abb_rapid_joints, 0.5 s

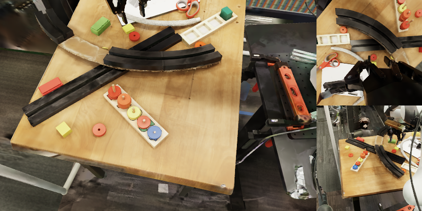R joints -15 30 -3 -100 12 121 34, 604 -150 103, -11 20 -97, 85 53 1, 51. Camera 525 410 634, 1 -45 -89, -100 -1 0
MoveAbsJ [-14.6,30.0,-2.8,-100.0,11.9,120.7,34.2], vmax, fine, tool0;
g_MoveTo 50.8;

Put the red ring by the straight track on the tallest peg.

MoveAbsJ [-15.0,36.3,-3.0,-97.1,12.4,123.0,33.1], vmax, fine, tool0;
g_MoveTo 51.0;
